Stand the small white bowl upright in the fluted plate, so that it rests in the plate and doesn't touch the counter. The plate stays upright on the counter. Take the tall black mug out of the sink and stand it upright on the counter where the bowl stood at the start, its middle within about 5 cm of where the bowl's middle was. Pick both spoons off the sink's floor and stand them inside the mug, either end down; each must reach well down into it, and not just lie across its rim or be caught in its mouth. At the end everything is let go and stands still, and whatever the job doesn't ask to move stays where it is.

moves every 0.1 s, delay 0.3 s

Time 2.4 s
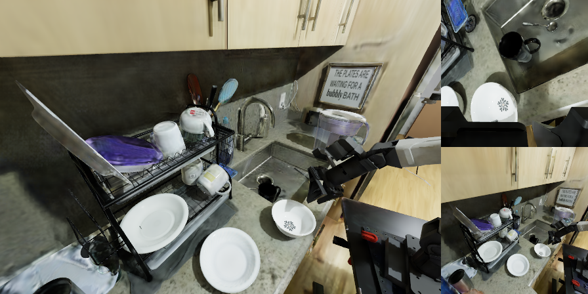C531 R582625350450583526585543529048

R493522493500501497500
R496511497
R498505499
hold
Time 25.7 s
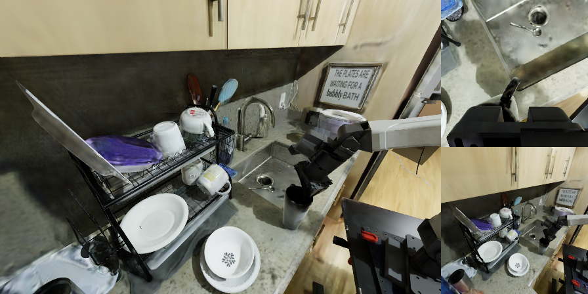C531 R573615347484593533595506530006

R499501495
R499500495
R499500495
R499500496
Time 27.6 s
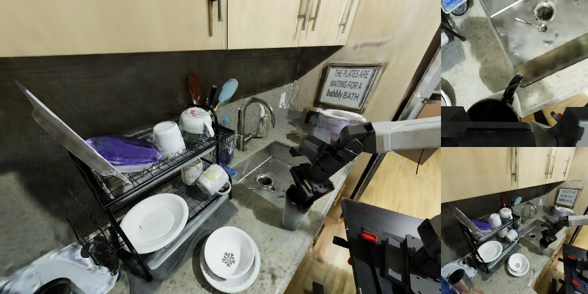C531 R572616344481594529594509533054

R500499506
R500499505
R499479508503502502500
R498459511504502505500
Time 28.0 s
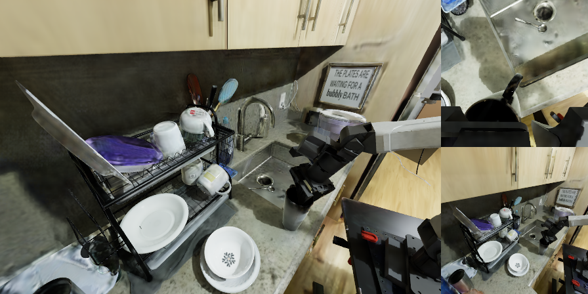C531 R572616345481594530594509533057

R498441518505495509500
R500431524506488513500
R505448544506479514500
R505467560507472515500
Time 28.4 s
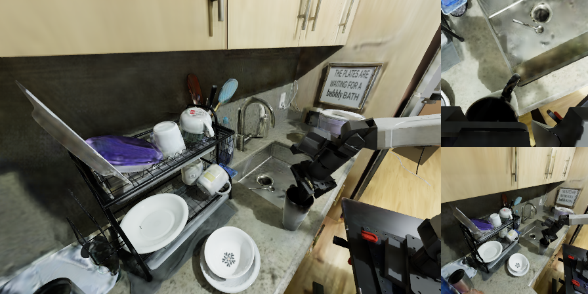C531 R573611346482593531594507533057

R503501567507468511500
R499525564506465508500
R495548554504464505500
R495557548504466504500
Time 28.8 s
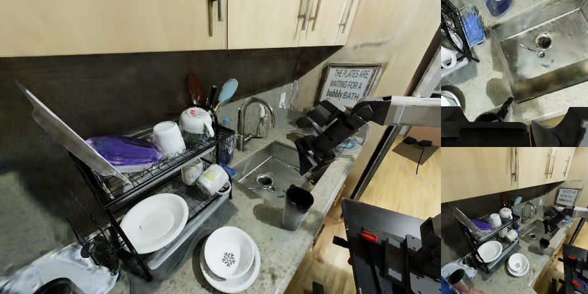C531 R575598364466587536588516545057

R495563542504468504500
R496569537504469504500
R496571535504471504500
R497570536505472504500
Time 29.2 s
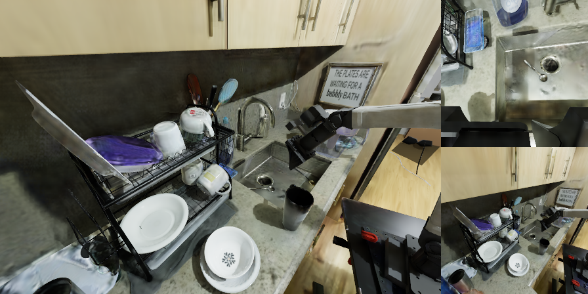C531 R574612387452583530570515569057

R495566539507473505500
R492558546510473507500
R490554550511474508500
R490554551512474509500
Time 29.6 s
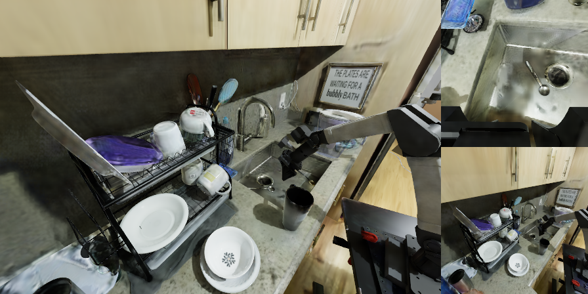C531 R574639400445581519550514585057

R491550546511476508500
R492546541510478508500
R493530530508483507500
R494518523507487506500
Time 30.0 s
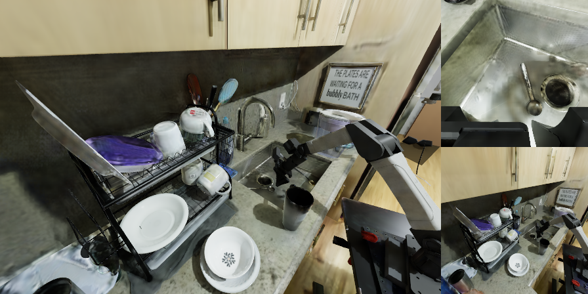C531 R572662416438578511528509596057

R495505514505491505500
R495498510504495505500
R498496505502497504500
R499497503500499503500
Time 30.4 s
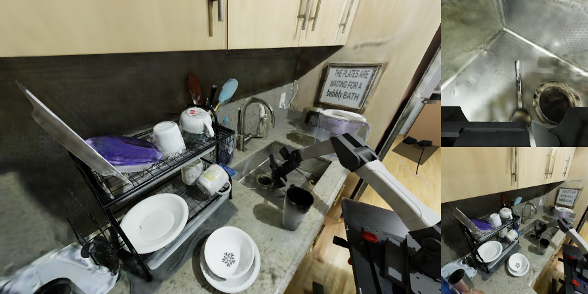C531 R571674424434575505512504599057

R500498504
R500497504
R500499502
R501501500
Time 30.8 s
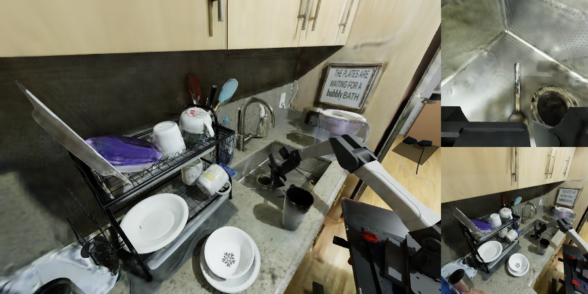C531 R570674425433574505508501600057

R500502499
hold
hold
hold
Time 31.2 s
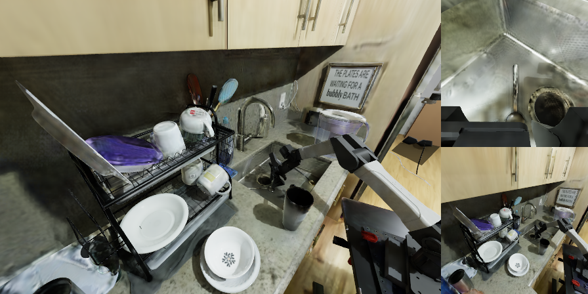C531 R570673426431572505508501600057

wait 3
R501508501500499500500
R502516502
R503523501500498500500
R504526499
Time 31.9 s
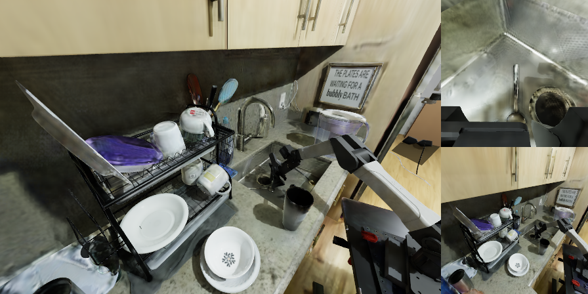C531 R570674426431572504508502600057

R503521500
R501515502
R499505504503499501500
R498500505503499501500
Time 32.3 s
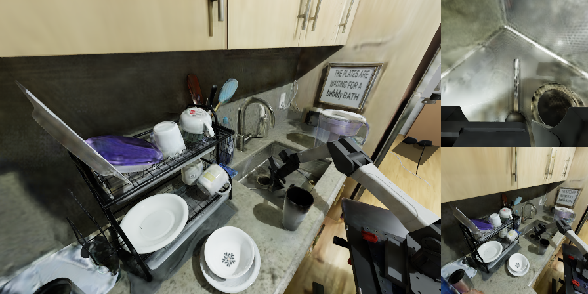C531 R571681426431573502507503600057

R499501502
R500501502
hold
hold
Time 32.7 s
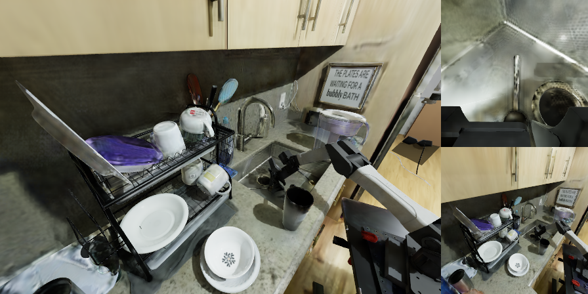C531 R571683426431572503507503600057

hold
hold
hold
hold
R500500501500500500495
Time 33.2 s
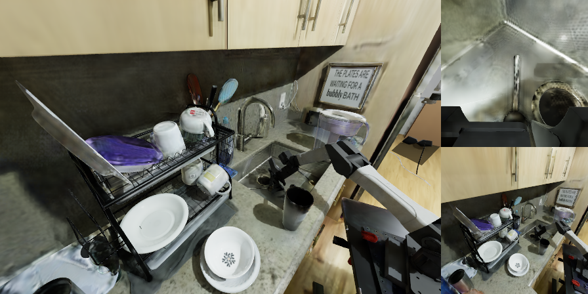C531 R571684426431572503506502600057

R500499501500501500495
R500500500500501500492
R501500499500500500492
R501501497499500500492
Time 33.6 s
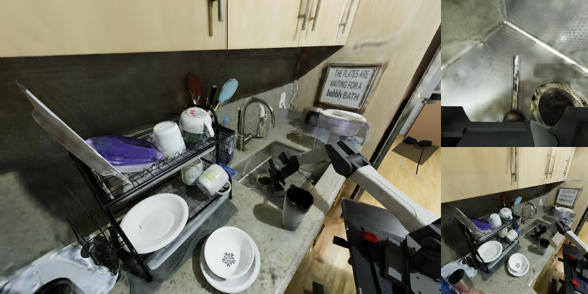C531 R571684427431572503506501600052

R501501497499501500492
R501501497499501500495
R501501497498500500492
R502501496498500499495
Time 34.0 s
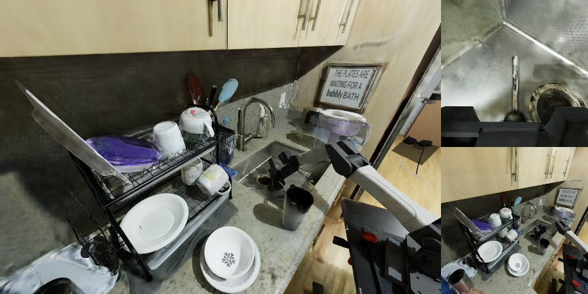C531 R571683427431572504506500600041

R501500497499500499495
R501501498499500499506
R501501498
R501500499
